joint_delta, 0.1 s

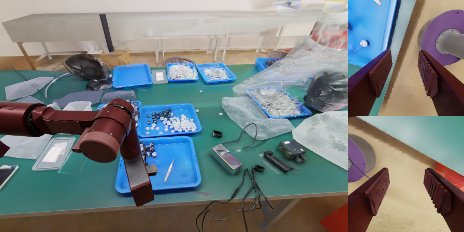R joints 56 21 -39 -98 102 87 -6, 437 -562 155, 0 -1 -100, 50 -87 1, 43. L joints -25 76 0 -109 -98 89 -28, 422 101 145, 1 -1 -100, -92 -40 -1, 32. Base. Head 0 40. Camera 178 0 631, 77 1 -64, 0 -100 -1

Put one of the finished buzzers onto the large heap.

R500500500500500500500499 L500500500500500500500499 B509503499 E500500
